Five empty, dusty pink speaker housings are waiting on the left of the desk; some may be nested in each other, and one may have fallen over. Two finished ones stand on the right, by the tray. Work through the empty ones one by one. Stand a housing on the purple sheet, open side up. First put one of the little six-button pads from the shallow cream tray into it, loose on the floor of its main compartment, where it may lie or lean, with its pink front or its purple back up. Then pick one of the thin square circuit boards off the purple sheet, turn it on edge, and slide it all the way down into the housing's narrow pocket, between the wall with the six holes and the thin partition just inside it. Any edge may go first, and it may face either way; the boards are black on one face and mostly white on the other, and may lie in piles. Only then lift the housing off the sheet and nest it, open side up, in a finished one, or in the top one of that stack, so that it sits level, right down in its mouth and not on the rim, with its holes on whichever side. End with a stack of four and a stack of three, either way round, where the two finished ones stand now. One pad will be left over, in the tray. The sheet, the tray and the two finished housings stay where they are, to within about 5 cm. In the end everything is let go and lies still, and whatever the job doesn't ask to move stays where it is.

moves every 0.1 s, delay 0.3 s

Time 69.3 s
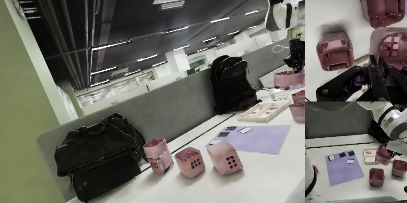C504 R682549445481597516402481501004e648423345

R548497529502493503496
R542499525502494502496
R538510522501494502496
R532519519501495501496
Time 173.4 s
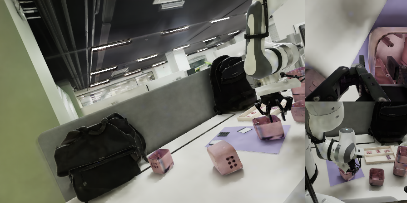C504 R620585418497600502410496543036e631426354

hold
hold
hold
hold
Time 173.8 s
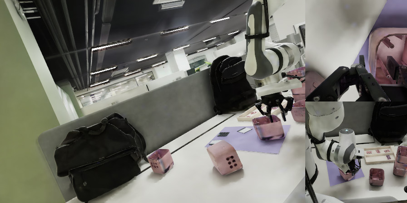C504 R620585417496600502410496544036e631426354

hold
R500493501
R500486501
R500476501
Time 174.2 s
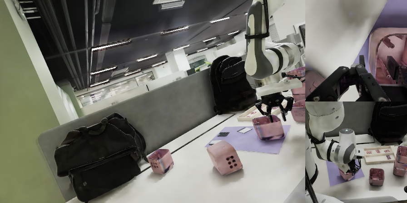C504 R621585417496600502410496543036e631426353

R500466501
R503455508500497500500
R506447516500494500500
R510459528500489500500
R514475537500486499500
R516491541499485499500
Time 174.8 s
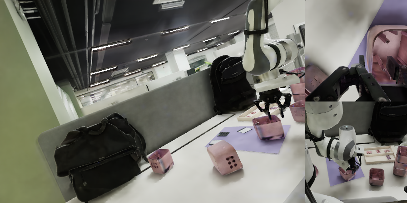C504 R620579419496600502409496541036e632424349

R518503544498484499500
R518510547498483498500
R518514549498483498500
R518515550498483498500
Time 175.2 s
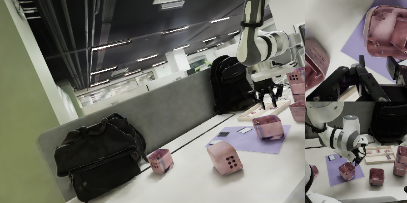C504 R623570429495600504404495528036e633423346

R519515551497482497500
R520513551497482497500
R520512552498482497500
R520511552498482497500
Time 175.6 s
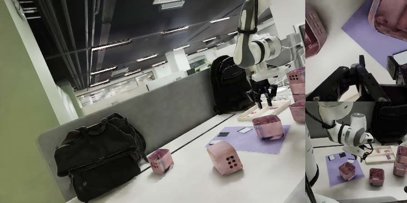C504 R627573442495600503401494512036e635427356

R520511550498482496500
R519511550498482496500
R519511551498482496500
R519511550498482497500
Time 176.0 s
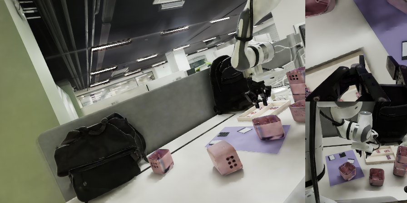C504 R632576455495600502400495494036e637433366

R519512551498482497500
R520512552499482497500
R520512552499482497500
R520512552499482496500
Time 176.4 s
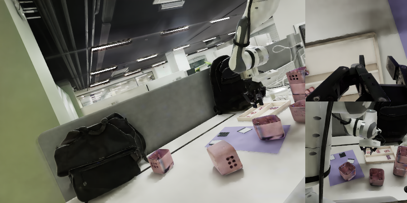C504 R636578469496600502403496476036e639441375

R520512552498482496500
R520511551498482496500
R519512549498483496500
R518512544499485496500
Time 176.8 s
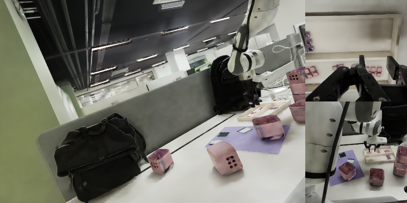C504 R640581482496600502409497459036e642450383

R517511538499488496500
R515510532499490496500
R513507526499491496500
R511505520499493496500
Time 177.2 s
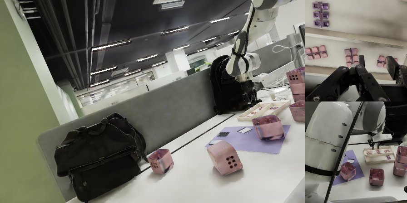C504 R644584495497600501417498445036e645460390

R509506514498495496500
R508507509498497496500
R508508506498498496500
R508509505498498496500
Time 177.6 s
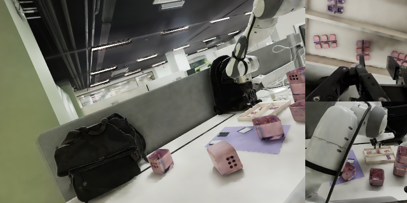C504 R646587501497600502421498438036e646467393

R508509504498498496500
R508508504499498496500
R507505504499498496500
R507502504499498496500
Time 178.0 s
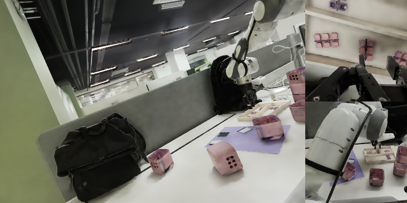C504 R646589503497600501422498437036e646470395

R507500504499499496500
R507499503499499496500
R507499503499499496500
R507500502499499496500
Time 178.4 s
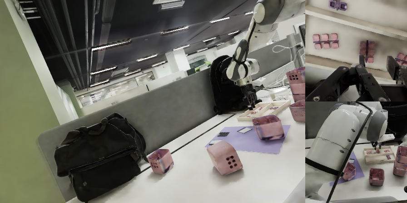C504 R646591503497600501422498437036e646472395

R505500502499500497500
R503500501
hold
hold
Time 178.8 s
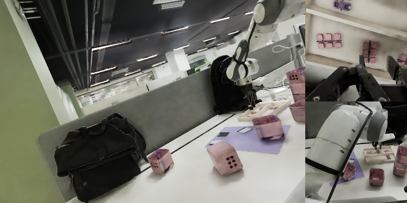C504 R647591503499600501423499436036e646472395

hold
hold
hold
hold
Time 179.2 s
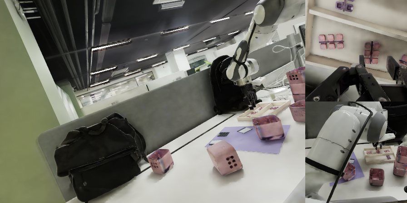C504 R648591504500600500423500436036e646473396

R501503503
R502507507
R502512508
R502517507
R501519504500500500510
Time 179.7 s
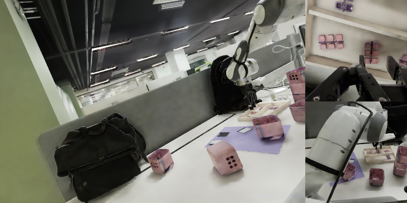C504 R648591504500600500423500437036e646474396

R500519501500500500510
R500515501500499500510
R500512502
R500509503
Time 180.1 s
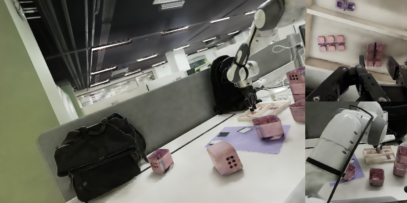C504 R648595505500600499422499437041e646477397

R500507503
R499505503
R499503503
R499502504
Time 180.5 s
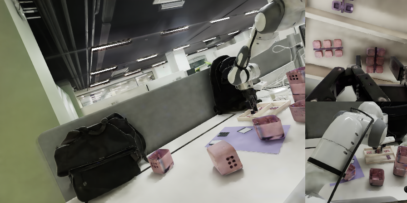C504 R648599504500600498422498437046e646480398

R499501504
R499501504
R499501504
R499501503
R500501502
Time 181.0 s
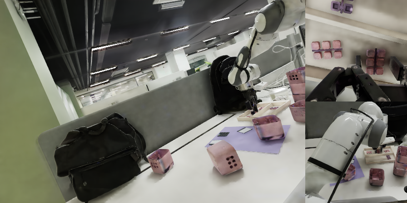C504 R648600504499600498422498437046e646480398

hold
R500501498500499500489
R500501497500499500489
R500501495500500500484
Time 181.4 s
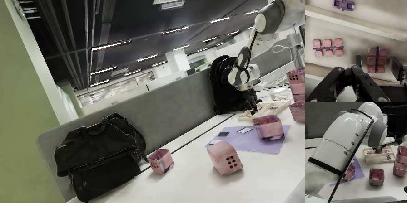C504 R648600505499600499422499437046e646481398

R499502492500500500494
R499502492500500500490
R500503491499500500494
R500503490499500500469
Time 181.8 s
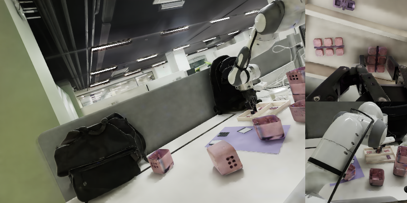C504 R648599505500600500423500437033e646481398

R501503490499500500472
R501496490499500500472
R501488490499500500472
R497472483499499500490
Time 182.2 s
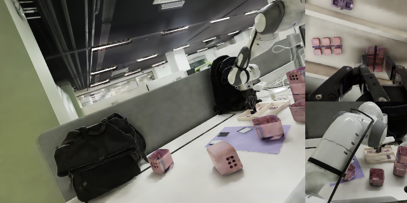C504 R648599506500600501423500437028e646480398

R494456476499498500490
R489453463498496500490
R484457452498494500490
R481465443498493500490
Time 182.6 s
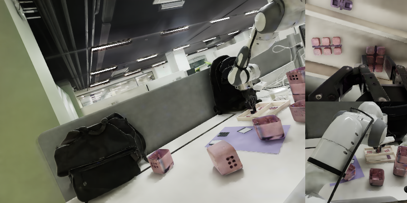C504 R648598505500600501423500436028e646478397

R486476449498494500490
R487480447499494500490
R488481447499493500490
R486480445499493500490
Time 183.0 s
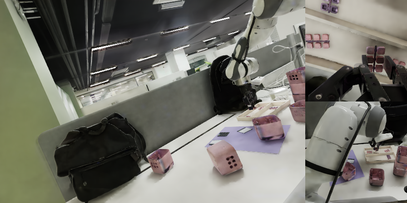C504 R643588497500600501426500433028e645465392

R490481453499494500490
R489479452499494500490
R489478451500494500490
R487477447500493500490
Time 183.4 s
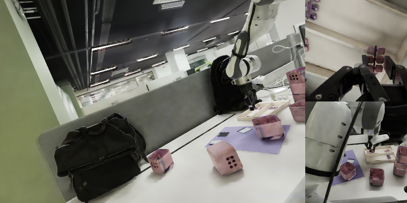C504 R637586486500600500431500428028e644455387

R491479454500495499490
R491478452499495499490
R491478451500494499490
R489478448500494499490
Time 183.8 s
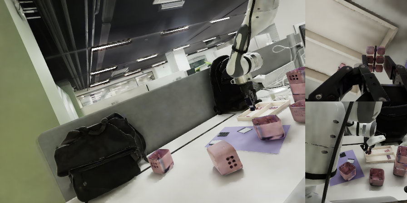C504 R632583475499600500435500424028e642447381

R492480456500495500490
R492479454500495499490
R492478453500494500490
R490478449500494500490
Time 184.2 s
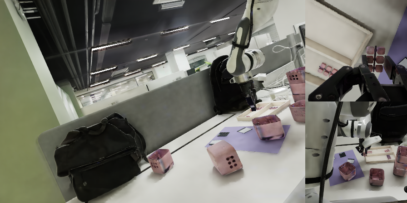C504 R627580465499600500440499420028e641440374

R493480456500495500490
R492479455500496500490
R491478453501496500490
R488478449501495500490
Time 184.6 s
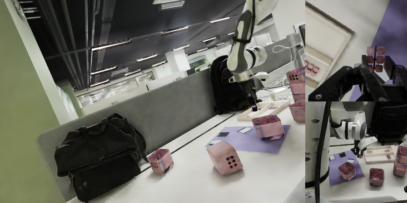C504 R622577454500600499446499416028e639434368

R492480457501496501490
R492479455500496501490
R492479454500496500490
R489478451501496500490
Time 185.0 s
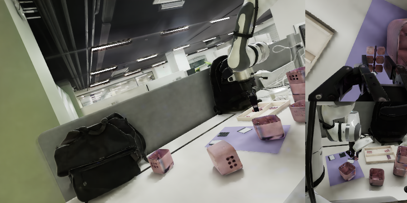C504 R617574443500600499451500413028e637429360

R492481458501497500490
R495496463501498500490
R497512468501498500490
R498520473
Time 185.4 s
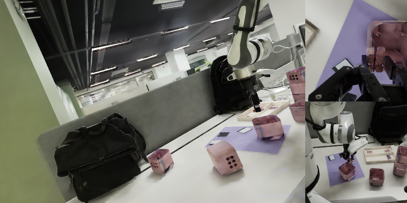C504 R612570432500600499457499410028e634425352

R499527480
R501530489
R502525495
R502525498
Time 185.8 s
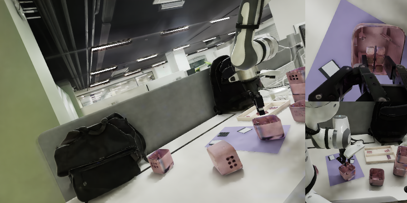C504 R610573424500600500460500408028e633424348

R502523499
R502520500
R502517501
R501514502
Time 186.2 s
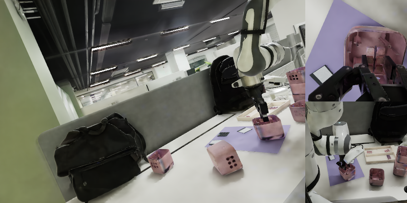C504 R610581422500600500461500408028e634426354

R501511503
R501510504
R502510504
R502511503
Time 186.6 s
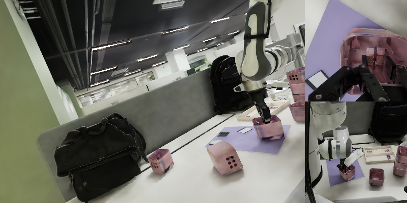C504 R610586421499600500461499408028e634429358

R502508503
R502506503
R502503504
R503501504
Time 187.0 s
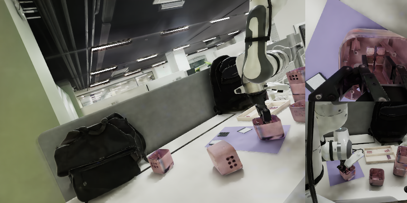C504 R610588421499600500461499408028e634430361

R503500504
R503500503
R502500502
hold
